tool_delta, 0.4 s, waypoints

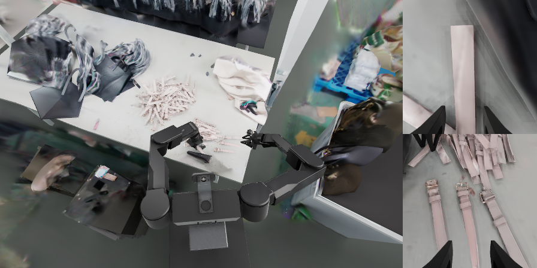R 246 1232 603, -76 57 30, 36 0 93, 31. L -55 1339 604, 18 96 -21, -77 0 -64, 31. Camera 1354, -2 88 47, 100 2 0

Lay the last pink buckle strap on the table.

R500500500500500500501 L501501504499500500495
